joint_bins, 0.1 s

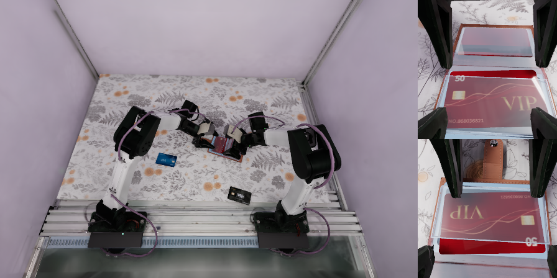R joints 15 106 49 -8 -38 -52, 328 -115 25, 18 68 -72, 96 -27 -1, 88. L joints -29 136 87 -16 60 63, 351 -55 21, -24 -86 -45, -96 26 0, 66. Camera -110 4 850, 49 -4 -87, 0 -100 4

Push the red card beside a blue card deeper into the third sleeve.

128 128 128 127 128 128 240 128 128 128 128 128 128 178
